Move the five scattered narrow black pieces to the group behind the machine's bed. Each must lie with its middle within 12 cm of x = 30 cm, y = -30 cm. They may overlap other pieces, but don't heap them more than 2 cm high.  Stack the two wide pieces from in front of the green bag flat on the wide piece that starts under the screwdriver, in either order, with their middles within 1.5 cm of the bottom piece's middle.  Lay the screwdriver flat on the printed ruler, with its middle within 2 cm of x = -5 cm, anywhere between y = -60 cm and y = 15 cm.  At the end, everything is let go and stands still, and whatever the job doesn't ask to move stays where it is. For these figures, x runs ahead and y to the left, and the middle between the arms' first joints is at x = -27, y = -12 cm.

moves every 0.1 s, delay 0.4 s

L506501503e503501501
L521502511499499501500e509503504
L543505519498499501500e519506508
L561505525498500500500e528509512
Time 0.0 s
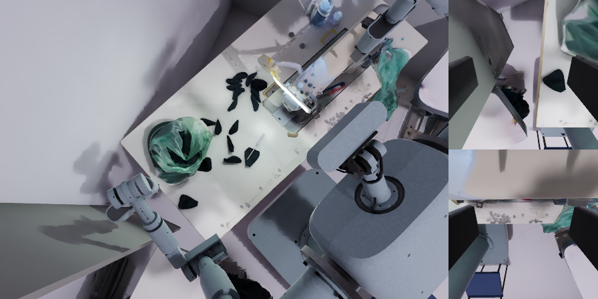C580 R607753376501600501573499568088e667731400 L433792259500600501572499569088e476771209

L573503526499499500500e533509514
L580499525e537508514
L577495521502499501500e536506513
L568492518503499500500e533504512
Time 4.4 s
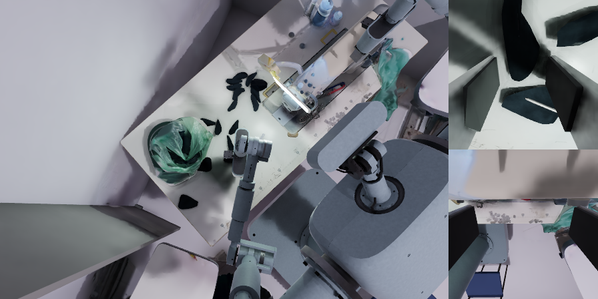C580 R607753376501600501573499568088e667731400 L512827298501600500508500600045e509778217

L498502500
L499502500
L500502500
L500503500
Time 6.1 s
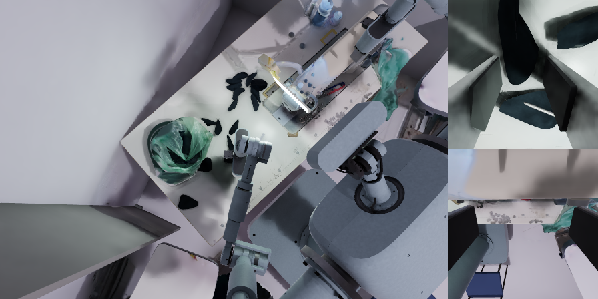C580 R607753376501600501573499568088e667731400 L512829299501600500508500600037e505778217

L500500500500500500491
L500500500500500500491
L500500500500500500491
L500500500500500500495
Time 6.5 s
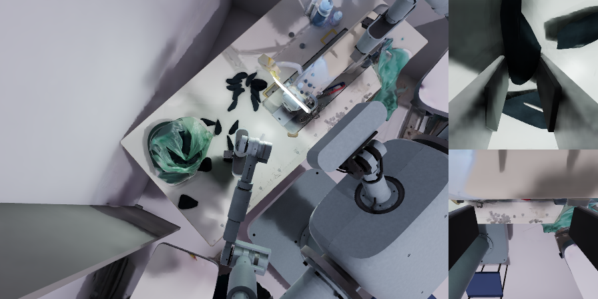C580 R607753376501600501573499568088e667731400 L512829299501600500508500600026e505778217

L500500500500500500495
L500493500500500500495
L500486500500500500506
L500472501503507501500
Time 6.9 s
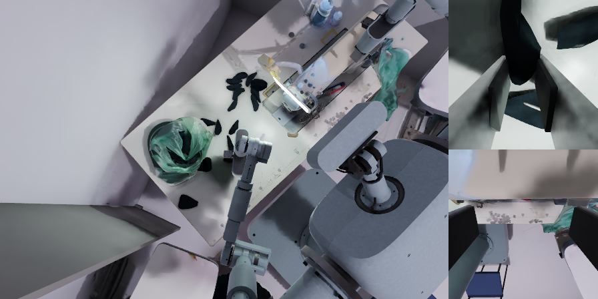C580 R607753376501600501573499568088e667731400 L512829299501600500508500600023e505778217

L500461501507515502500
L499476501505510501500
L499495501
hold
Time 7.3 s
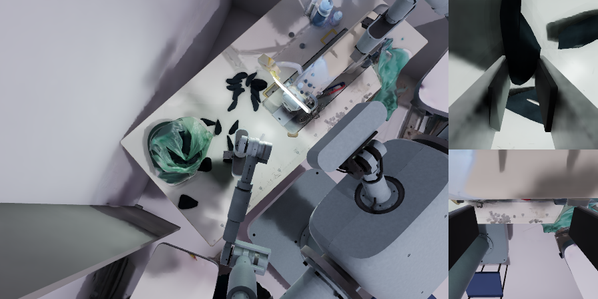C580 R607753376501600501573499568088e667731400 L512823298500600501512499599024e504777217

hold
hold
L500500503e500499502
L500502510501504501500e499498504
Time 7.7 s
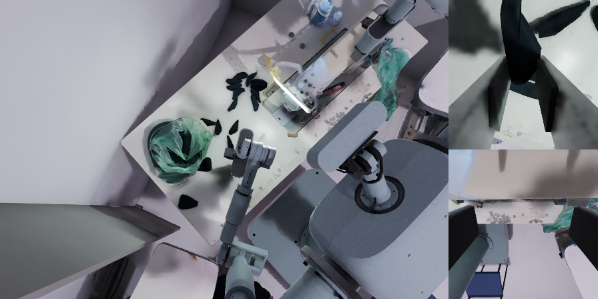C580 R607753376501600501573499568088e667731400 L513816299500600506521494597024e501777218

L499504519503509501500e497497506
L497505528505512502500e495495509
L496506535506515502500e494494511
L496507540507519503500e494492513
L494507546508521504500e493491515
L492506549508522505500e492489517
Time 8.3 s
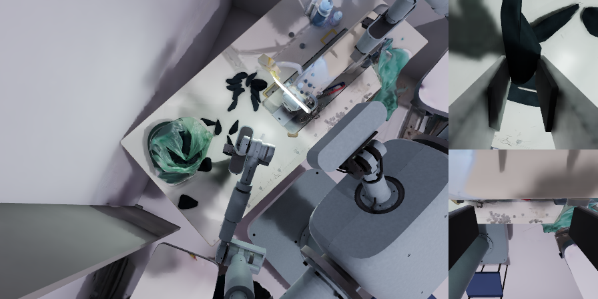C580 R607753376501600501573499568088e667731400 L511818304499600508530492595024e500776219

L491505550509523507500e492488518
L490504550509523508500e492488518
L489503549509523508500e492487518
L488501547508522509500e492487517
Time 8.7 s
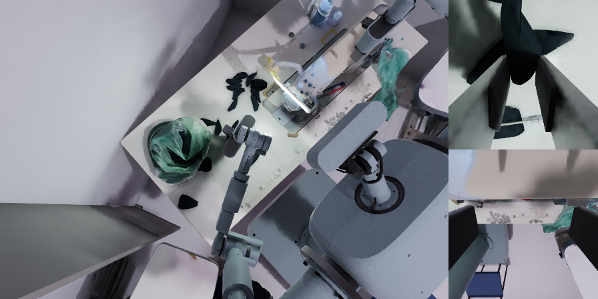C580 R607753376501600501573499568088e667731400 L509822323498598520558484580024e497773225

L488501543508521509500e493487517
L489499541508520509500e493488515
L489498535507517509500e494489513
L489497531506515508500e495489512
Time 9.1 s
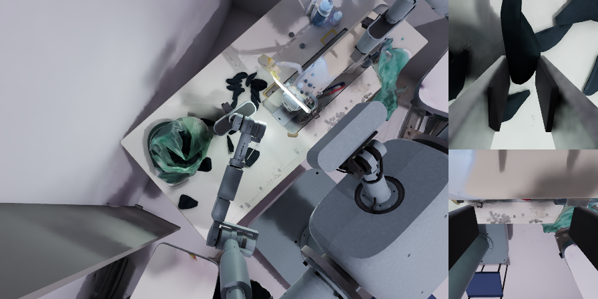C580 R607753376501600501573499568088e667731400 L504824347497593536586484548024e493767233

L492497524505512507500e497492509
L493498517504508505500e498494507
L496499510502504503500e498496504
L498500504e499498503
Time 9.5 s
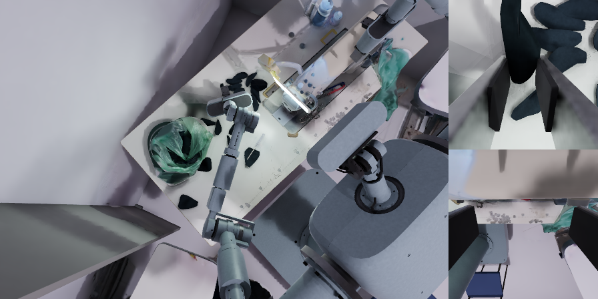C580 R607753376501600501573499568088e667731400 L500823361497589546597491524024e491763238

hold
hold
hold
hold
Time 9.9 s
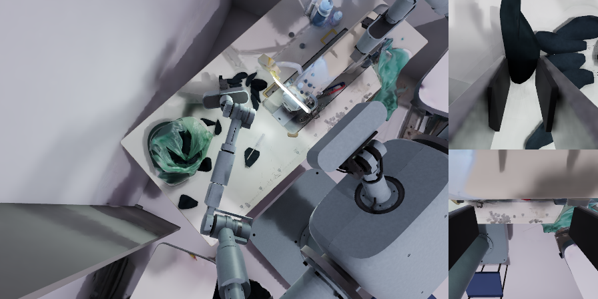C580 R607753376501600501573499568088e667731400 L497823367496586550599496514024e490760240

L500506500
L500512500
L500511499e513506498
L500506499e514506498
L502505499
L501503500500500500514
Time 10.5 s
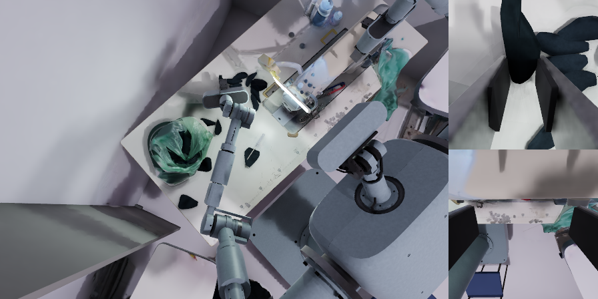C580 R607753376501600501573499568088e667731400 L497825368496586551599496513024e491761241

L501501500500500500512
hold
hold
hold
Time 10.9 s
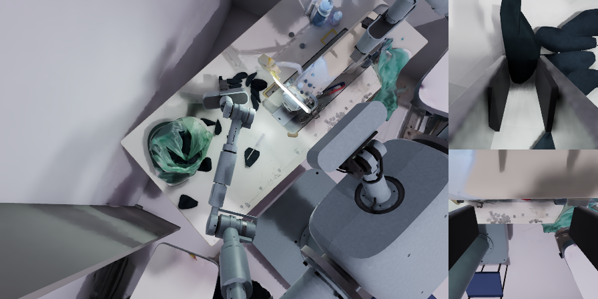C580 R607753376501600501573499568088e667731400 L497826368496586551599497513028e494762240

hold
L500491500
L500482500
L507474487495506502500
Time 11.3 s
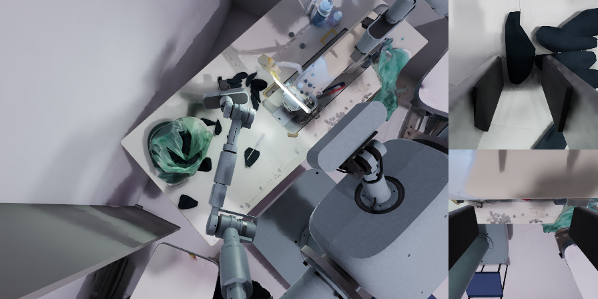C580 R607753376501600501573499568088e667731400 L497827368496586551599497513036e494762240

L514470474489512504500
L508482485494507503500e503497505
L501494500e508502501
hold
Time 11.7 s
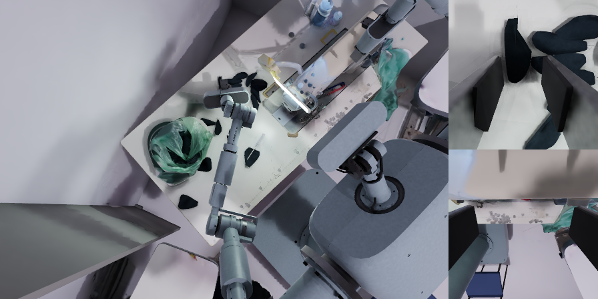C580 R607753376501600501573499568088e667731400 L499822366497587549599497511036e494762241

hold
L505503495498503500500e501500501
L518509479493508502500e505502499
L533515461487515504500e510506497
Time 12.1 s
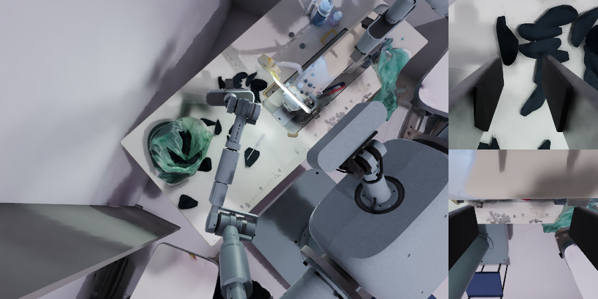C580 R607753376501600501573499568088e667731400 L502815362498590544600501503036e493760242

L544517446484521505500e514508495
L549515436482524505500e516510492
L545511434482525504500e516510493
L540506438484524503500e516509493
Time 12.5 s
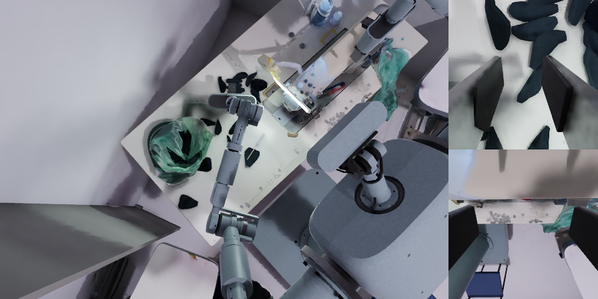C580 R607753376501600501573499568088e667731400 L506818355499593536600503494036e495761241

L530502450487519502500e513507494
L517500470492511501500e508504497
L506500490498504500500e503501499
hold
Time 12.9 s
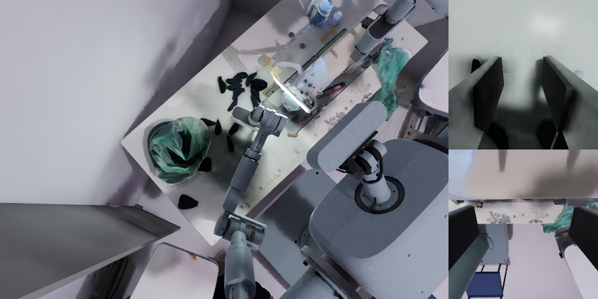C580 R607753376501600501573499568088e667731400 L525824328500600509591504458036e501765239

hold
hold
hold
L499505499
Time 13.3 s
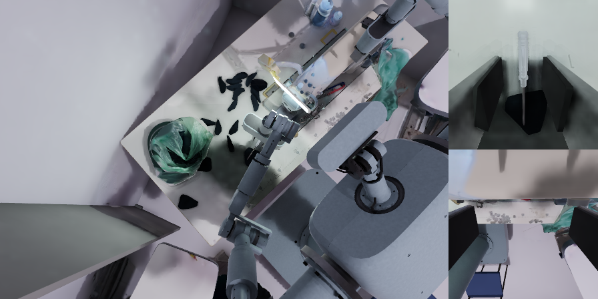C580 R607753376501600501573499568088e667731400 L532824317500600500583499445036e504767237

L499511498
L499509497e515507493
L499506498e519506494
L502508499
L501505500500499500480
L500503500499499500480
L500502500500500500477
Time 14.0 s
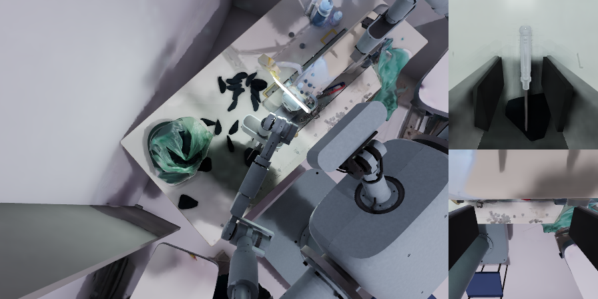C580 R607753376501600501573499568088e667731400 L531827316500600500583500444036e506768235

L500500500500500500482e507502498
L500500500500500500491e507501499
L501501500500500500491
L500500500500500500491
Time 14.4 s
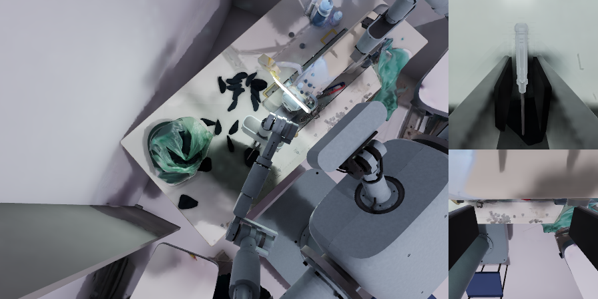C580 R607753376501600501573499568088e667731400 L532829316500600499583499445010e509769235

L500493500
L500486500
L505475489501508501491
L509467478501515501491
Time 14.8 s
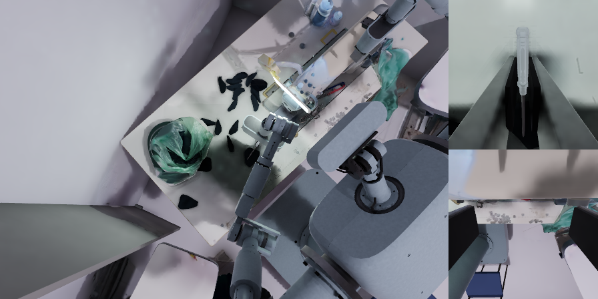C580 R607753376501600501573499568088e667731400 L532829317500600500583500445009e510769234

L506481486500509500491
L502496497e507503497
Le507502497
hold
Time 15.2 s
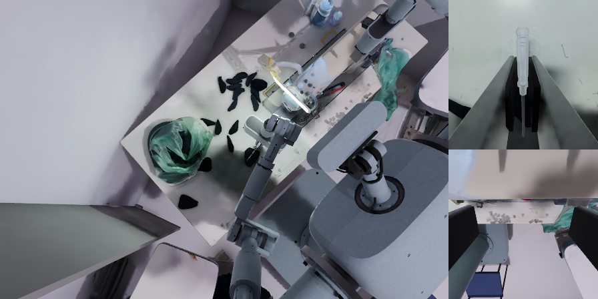C580 R607753376501600501573499568088e667731400 L533820313500600500579501439009e510770234

hold
hold
L501504491501501500491e505507490
L505511467501504500491e515520466
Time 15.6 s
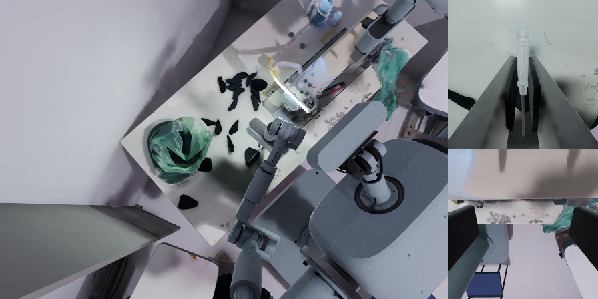C580 R607753376501600501573499568088e667731400 L534818311499600500576500435009e511771232

L510517439500506500491e527529441
L512517424499506500491e534529427
L513512426498505498491e534520430
L510507447498502498491e525511451
L505503478e510503481
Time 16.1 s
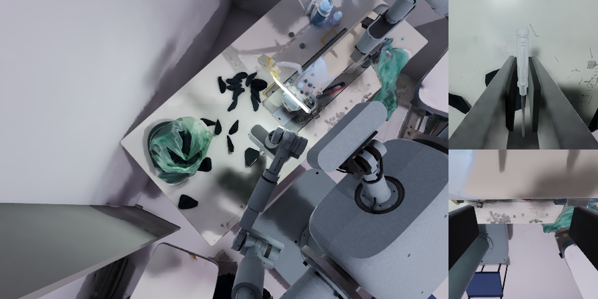C580 R607753376501600501573499568088e667731400 L536820299499600502572502431009e517776220

L501500495
hold
hold
hold
